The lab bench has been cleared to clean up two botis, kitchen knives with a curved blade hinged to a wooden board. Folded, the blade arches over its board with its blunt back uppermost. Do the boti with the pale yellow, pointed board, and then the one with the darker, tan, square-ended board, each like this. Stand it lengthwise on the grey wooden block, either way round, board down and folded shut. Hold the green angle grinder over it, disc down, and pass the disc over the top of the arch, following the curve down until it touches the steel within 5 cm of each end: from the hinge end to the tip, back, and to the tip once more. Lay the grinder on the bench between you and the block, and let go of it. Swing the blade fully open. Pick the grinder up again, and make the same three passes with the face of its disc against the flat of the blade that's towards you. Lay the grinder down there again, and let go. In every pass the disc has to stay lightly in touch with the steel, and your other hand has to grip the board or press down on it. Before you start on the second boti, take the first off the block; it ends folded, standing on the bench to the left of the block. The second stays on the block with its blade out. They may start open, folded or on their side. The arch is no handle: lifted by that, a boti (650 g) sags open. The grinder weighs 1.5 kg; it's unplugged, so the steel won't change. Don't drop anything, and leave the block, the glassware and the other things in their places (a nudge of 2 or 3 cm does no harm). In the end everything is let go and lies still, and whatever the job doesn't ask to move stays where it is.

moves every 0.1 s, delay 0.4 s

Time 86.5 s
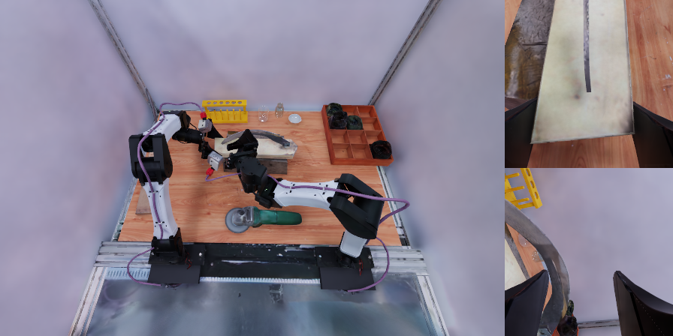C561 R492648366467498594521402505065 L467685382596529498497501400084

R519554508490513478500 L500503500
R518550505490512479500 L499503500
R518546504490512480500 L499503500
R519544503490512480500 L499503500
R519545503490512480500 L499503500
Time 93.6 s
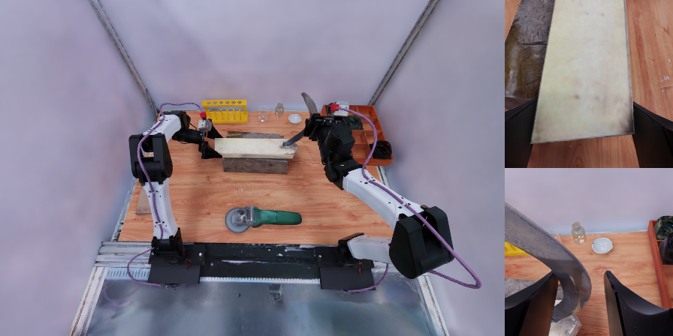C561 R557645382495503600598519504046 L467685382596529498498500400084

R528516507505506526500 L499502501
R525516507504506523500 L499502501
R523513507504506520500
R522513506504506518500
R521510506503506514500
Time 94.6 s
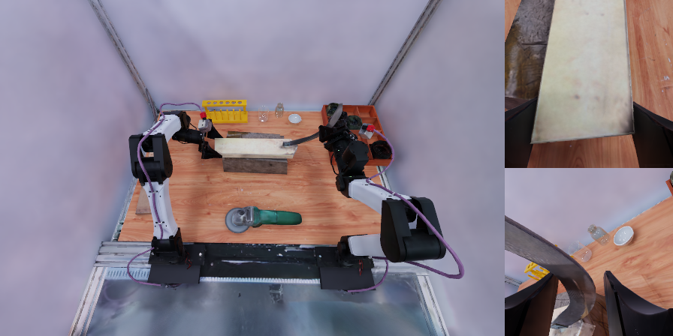C561 R570657383497497600572570504046 L467685382596529498498500400084

R507489486499507490500
R504493479499506493500
R502501475497504495500
R501513481494503496500
R501520486493502496500
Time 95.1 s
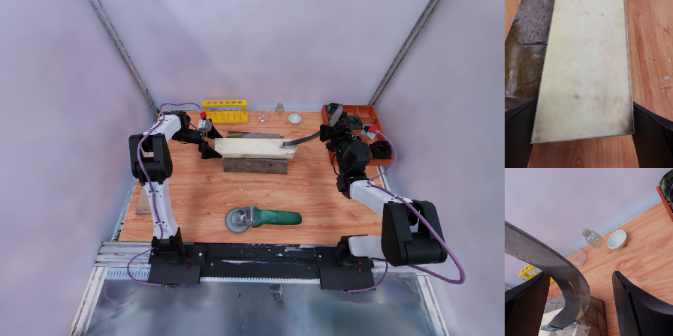C561 R573656381503497600575567500063 L467685382596529498498500400084

R500521489493501496500
R499522488493501496500
R498516488494501496500
R498512490495501497500
R499514491494501497500
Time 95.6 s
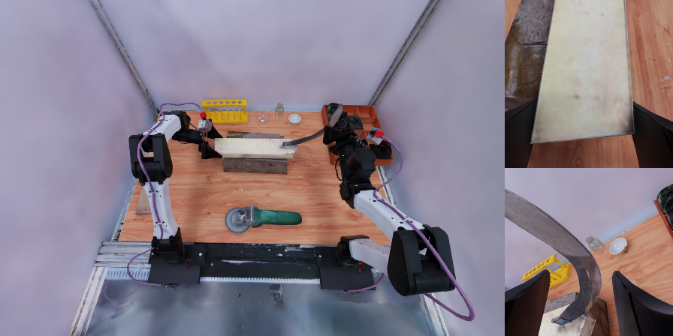C561 R573650374506493600576565500063 L467685382596529498498500400084

R500517491494501497500
R499518491494501496500
R499517494494500496500
R499515497494500496500
R500515500494501497500
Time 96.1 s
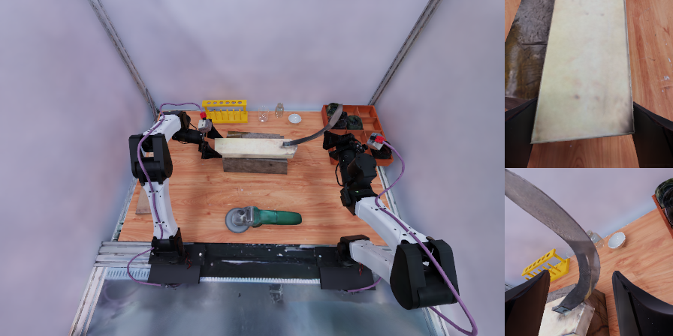C561 R573651369505493600577564500063 L467685382596529498498500400084

R500515501494501497500
R500514501495501497500
R500514501495501497500
R500513501495501497500
R500511501496501498500
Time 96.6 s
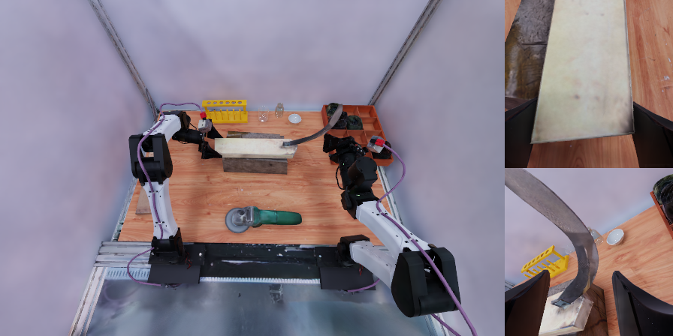C561 R573652367505494600577564500063 L467685382596529498498500400084

R500509501497500499500
R500504501
R500501500
hold
hold
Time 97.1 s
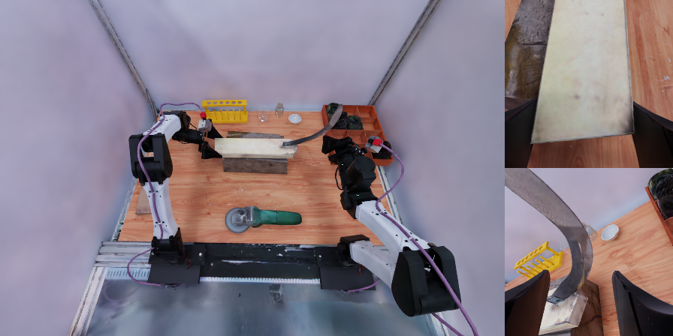C561 R573654367505498600578562497063 L467685382596529498498500400084

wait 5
R500498500
R500498500
hold
R499498500
R500498500
hold
hold
hold
hold
R494501490500496497526
R487504480500490493526
R478507473499484489519
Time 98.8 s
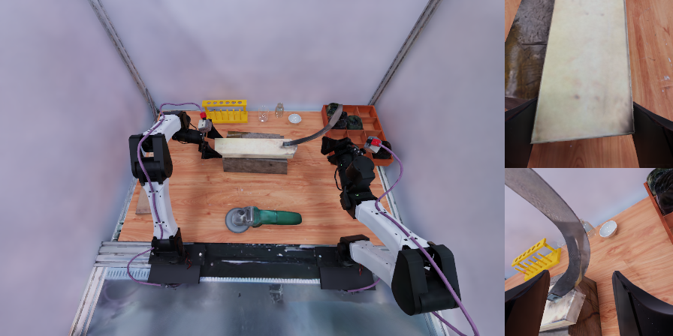C561 R572656367504499600579562497063 L467685382596529498498500400084

R472511472498479485500
R468518475495476482500
R466525475494475481500
R465528474493474480500
R464527472493474480500
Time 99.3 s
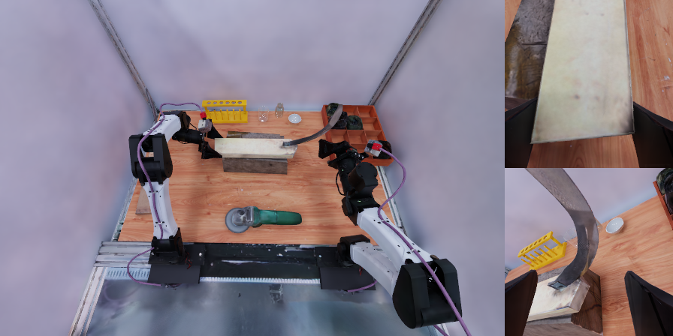C561 R570654361497495600581558505087 L467685382596529498498500400084

R463525471494473480500
R463525470494473480500
R464525470494473480500
R465524470494473480500
R465521470495473480500
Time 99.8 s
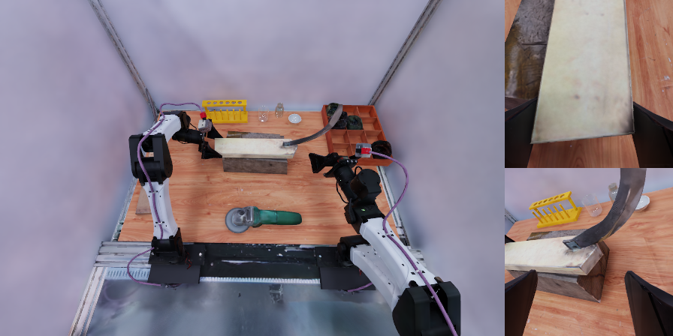C561 R559658352469500595586542528087 L467685382596529498498500400084

R466516470497473481500
R467510471499473482500
R468507471500473482500
R469508471499474482500
R469508471499474482500
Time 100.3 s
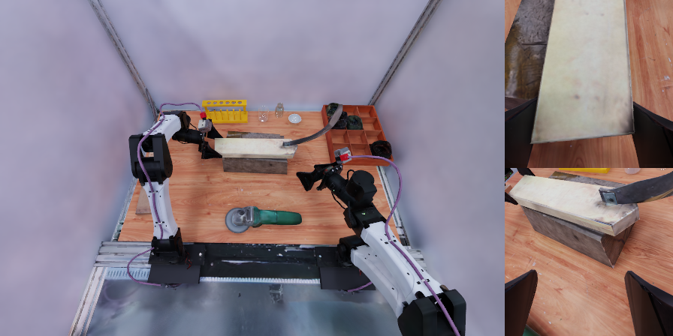C561 R547667342443515581581527552087 L467685382596529498498500400084

R470510471498474481500
R472513471498474481500
R472512470498474481500
R473511470499475482500
R473511470499475482500
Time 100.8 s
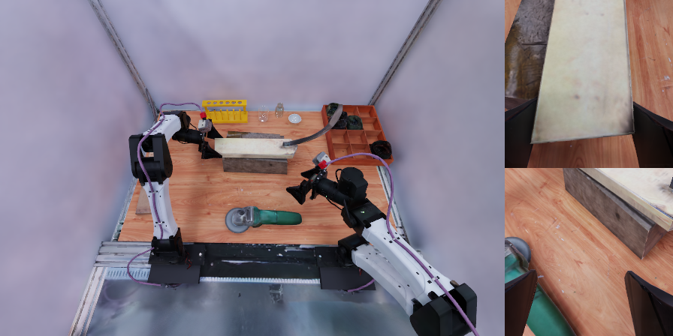C561 R536670332425528560565513575087 L467685382596529498498500400084

R474509471500475483500
R477508474500477483500
R480508477500479484500
R485506481501483487500
R489505485501486489500
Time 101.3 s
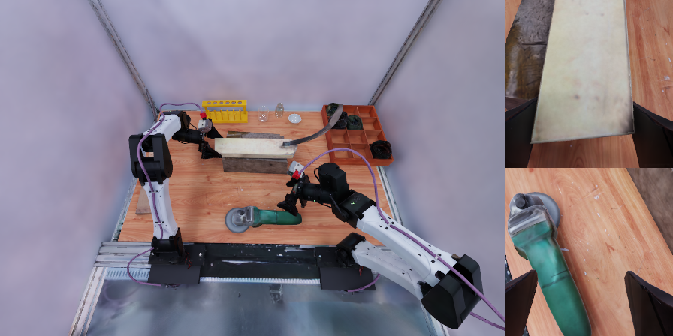C561 R524676321418546533540505592087 L467685382596529498498500400084

R491503487501489490500
R492501490501490491500
R492499491501491492500
R494499493501493494500
R495500493500493494500
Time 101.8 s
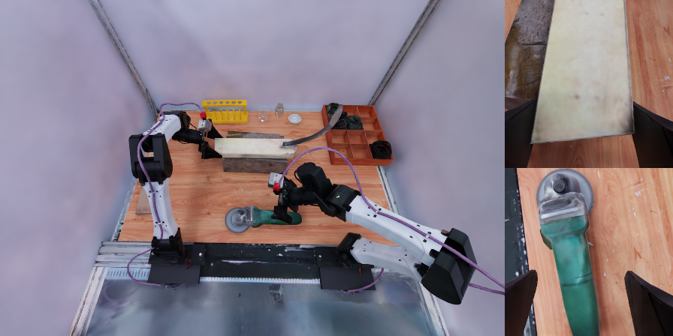C561 R517680313420559513517502598087 L467685382596529498498500400084

R495500493500493494500
R494499493500493494500
R495497494501495495500
R497496496501496496500
R499496498501498497500
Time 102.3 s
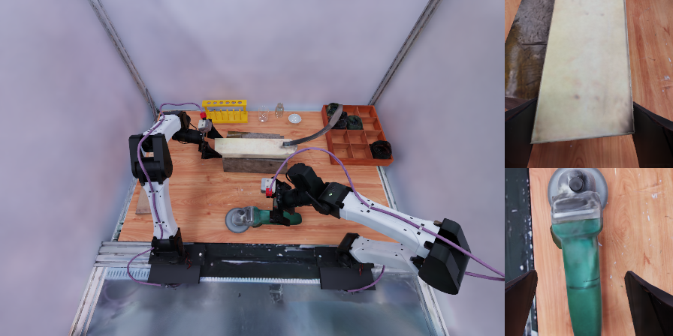C561 R514681310423564506508501600087 L467685382596529498498500400084

R499496499
R499496499
R499496499
R499496499
R500498499
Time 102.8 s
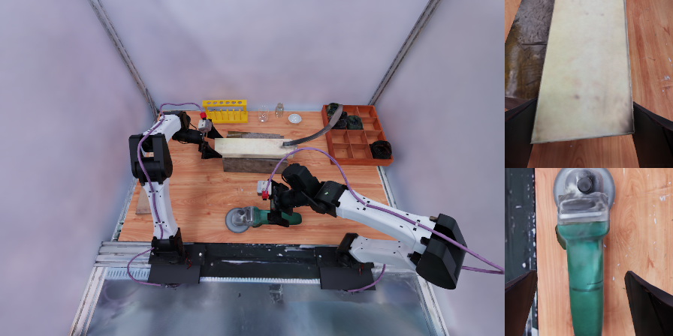C561 R513682309425566502504501600087 L467685382596529498498500400084

hold
R501501499
hold
hold
hold
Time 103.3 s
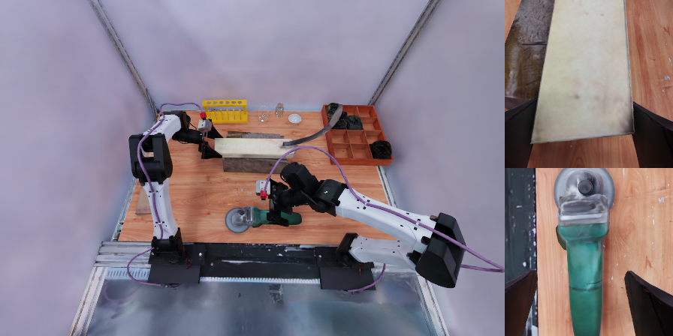C561 R513681308426567502503501600087 L467685382596529498498500400084

hold
R498514501
R497528501
R497543501
R499554499
R499540500
R496530502502500503500
R494524504503500505500
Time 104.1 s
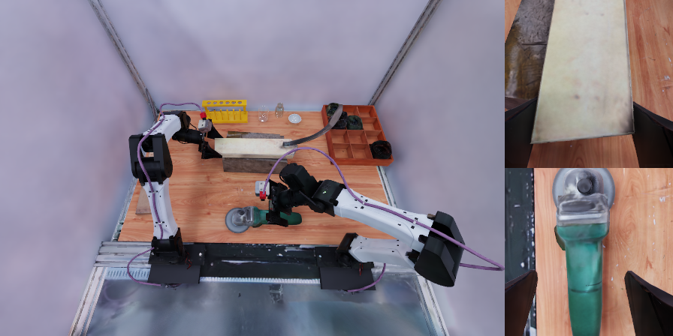C561 R512684309426568502503501600087 L467685382596529498498500400084

R496520503503500504500
R500524500
R500520500
R500519500
R502520498
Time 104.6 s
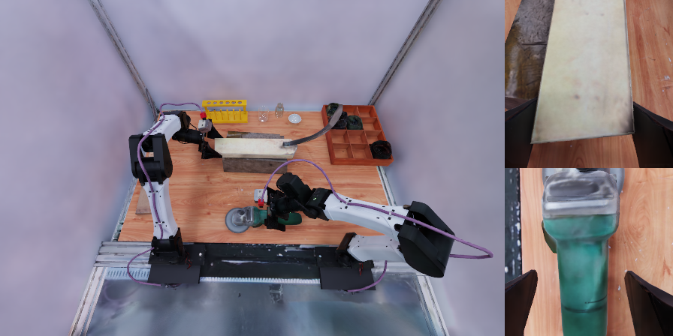C561 R512698309427569501503501600087 L467685382596529498498500400084

R502518498
R502514498
R503513498
R503513498
R504512497
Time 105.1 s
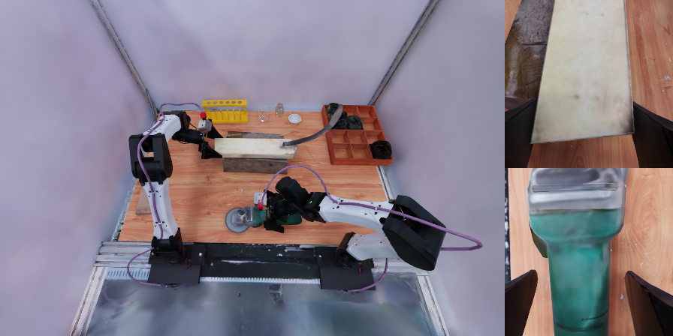C561 R511704309427568501503501600087 L467685382596529498498500400084

R505514497
R505515496
R505513496
R505511496
R505508497
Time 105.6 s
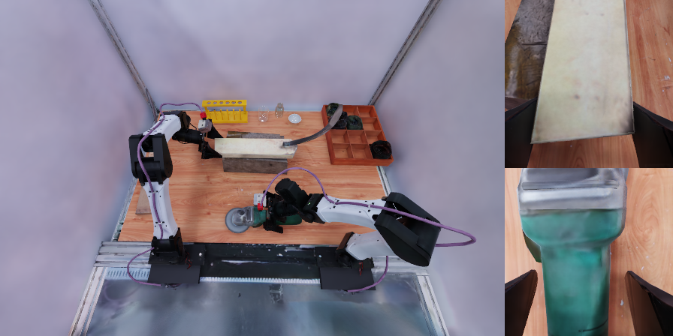C561 R511707309426567502503500600087 L467685382596529498498500400084

R505507497
R505508496
R506508496
R505507496
R503504498
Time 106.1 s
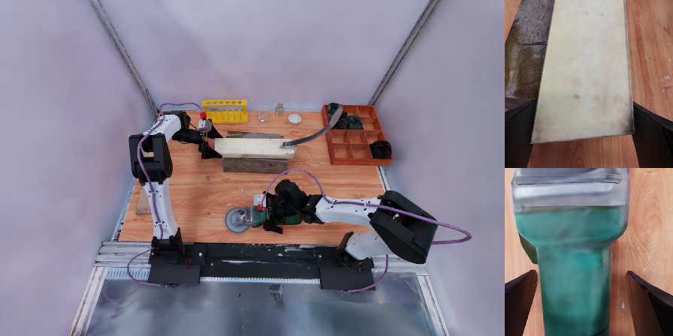C561 R511708309426567502503500600087 L467685382596529498498500400084

R503503498
R503503497
R503503497
R503503497
R503503497498500499460
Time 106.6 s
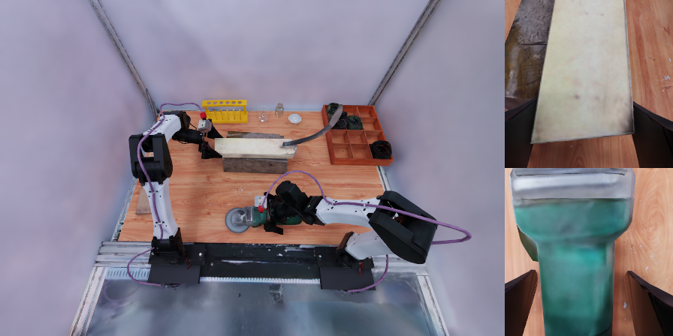C561 R511709309425566503503499600087 L467685382596529498498500400084

R503504497498500499460
R503504495497499499460
R506504496496502497460
R506503496496502497460
R506503496496502497460
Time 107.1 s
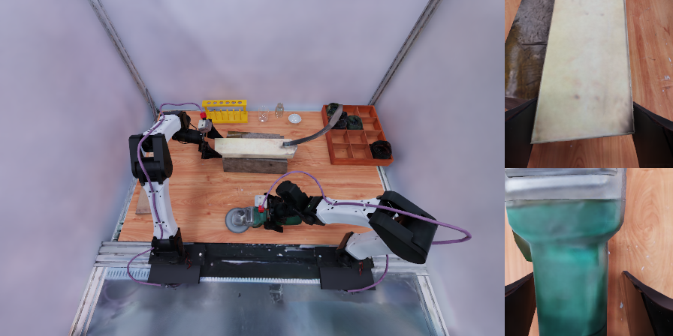C561 R511709310425566503502497600071 L467685382596529498498500400084

R506504496496502497490
R506504496496502497490
R496488501499501503490
R487472505502500508490
R479448508504498514490
R472425511507497519490
R469425512508496519490
R464427517510496522490
R457428522512496524490
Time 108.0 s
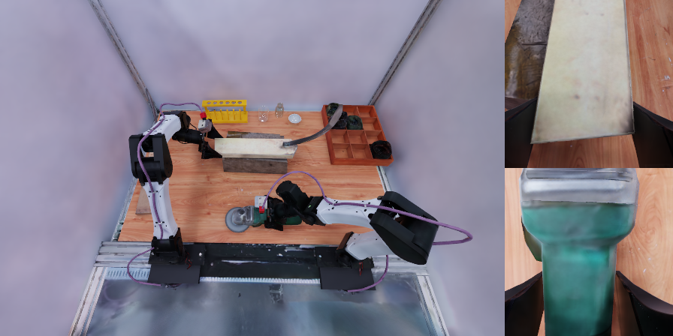C561 R511708309425566502501498600064 L467685382596529498498500400084

R454429525514496526490
R454429525514496526490
R454429525514496527490
R454430525515496527490
R453431525515496527490
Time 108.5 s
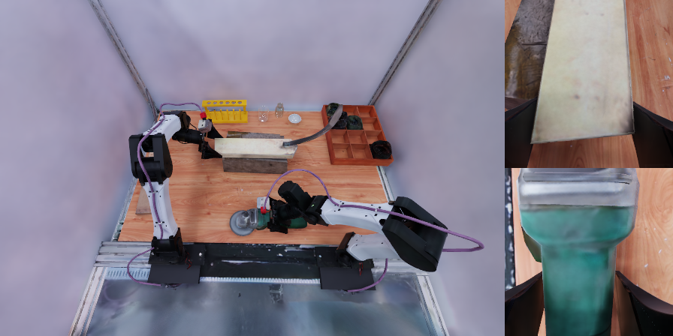C561 R516708306429571499502504600063 L467685382596529498498500400084

R454436524515495526490
R455421523515494527490
R463434518513495523490
R468424515514495523490
R481425510510498515490
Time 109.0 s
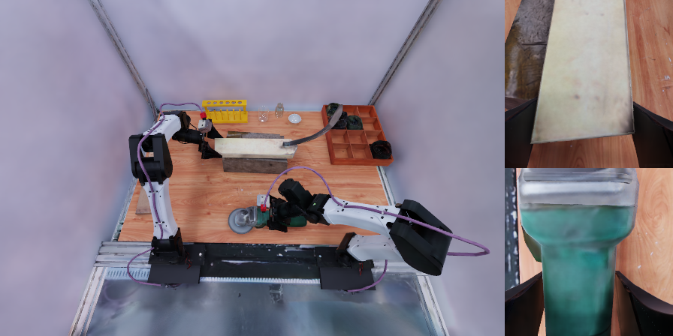C561 R513702307427568501503502600063 L467685382596529498498500400084

R493424506506500507490
R500439505503502500490
R504457505502503497490
R505479505502503496490
R506499506501504494490
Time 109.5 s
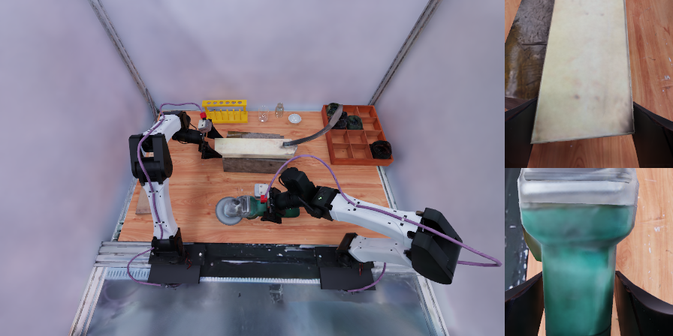C561 R506682309417555501498496600063 L467685382596529498498500400084

R506507507501504494490
R502504511503504495490
R498499515505504498490
R495496517507504499490
R493495519507504500490
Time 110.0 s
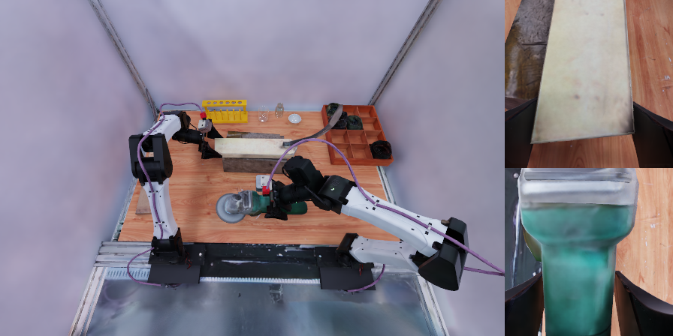C561 R510670307421561498498501600063 L467685382596529498498500400084

R490494519508503501490
R489494520508503502490
R488495519508502503490
R488495520508503503490
R488496519508502503490
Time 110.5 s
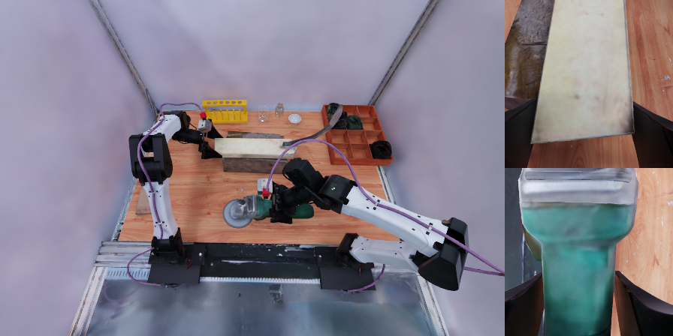C561 R514673304426567496500506600063 L467685382596529498498500400084

R487495518508502503490
R488495516507502504490
R489493513507501505490
R490491510506500505490
R492492507505499505490
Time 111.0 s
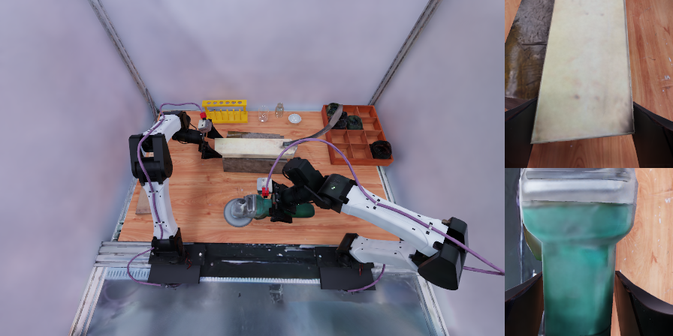C561 R514673306427568498502505600063 L467685382596529498498500400084

R494494505503499504490
R495495504503499503490
R495495503502500503490
R494495502502500503490
R495495503502500503490
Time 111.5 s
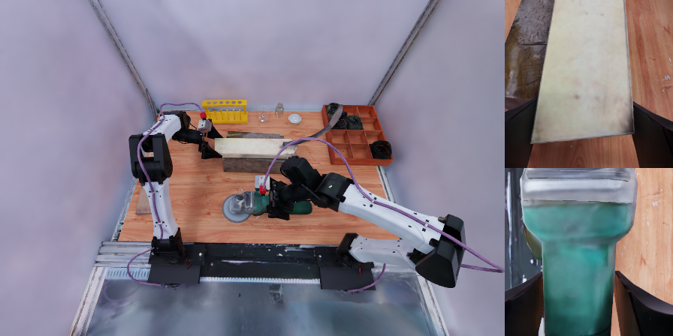C561 R512673308426568502503501600063 L467685382596529498498500400084

R503489509509501502490
R510483515516501501490
R519476521524502499490
R526469524530503499490
R530465525533503498490
R532465527534504497490
R533468530535505496490
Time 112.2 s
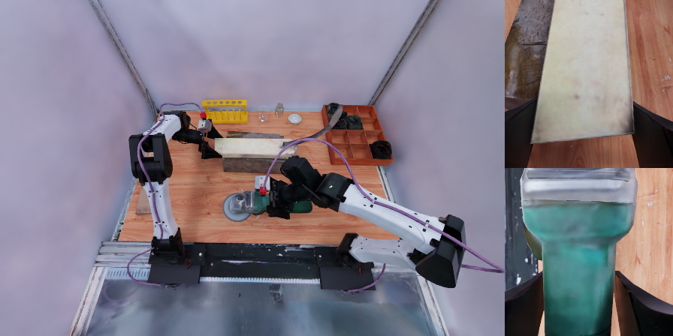C561 R513672310427568505502495600063 L467685382596529498498501400084

R534470532535506495490
R536471535536508494490
R537472537536509494490
R537475538537509494490
R538479539537510493490
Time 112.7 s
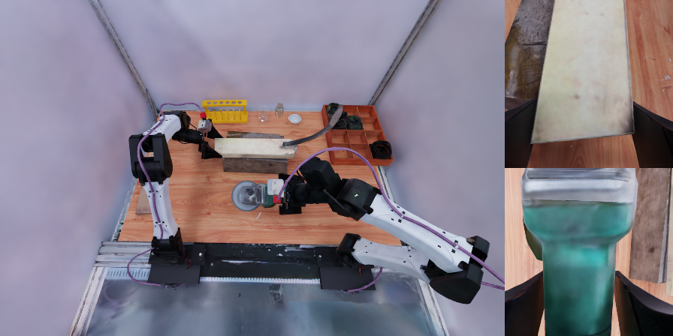C561 R522662315428564526501463593063 L467685382596529498498501400084

R538484539537510493490
R536483541538511493490
R534478543540510494490
R533471544542510496490
R532465544544509497490
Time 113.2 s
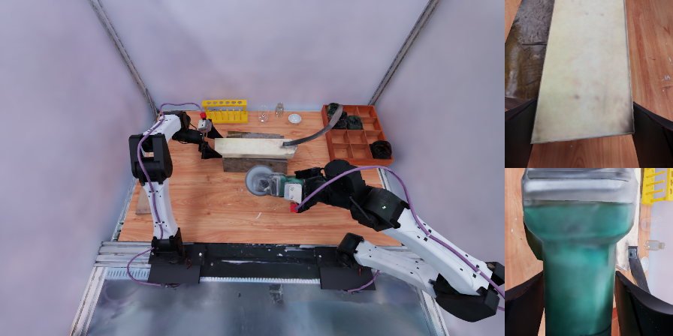C561 R534653322431555548500434575063 L467685382596529498498501400084

R532461543545508497490
R530460540545507496490
R529460537546505495490
R528461535546504493490
R528460532547503492490
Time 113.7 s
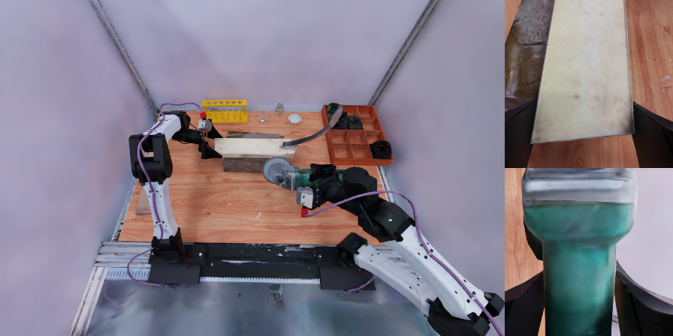C561 R548654331440544567496415553063 L467685382596529498498501400084

R529459531548502491490
R528457528550501490490
R519454520544500492490
R513456518542499492490
R510458515539499492490
